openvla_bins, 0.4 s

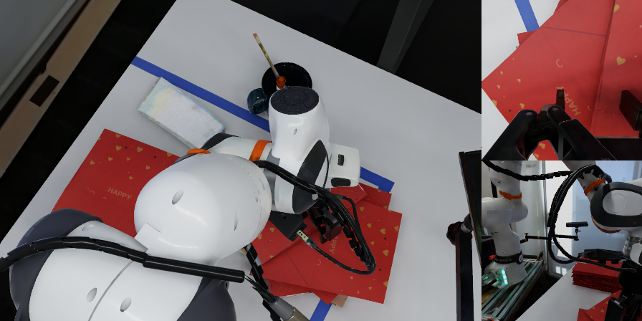R 134 121 1195, 16 61 77, -58 -57 58, 60. Camera 1251, 0 -40 -91

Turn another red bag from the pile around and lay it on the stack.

108 100 139 111 139 120 173
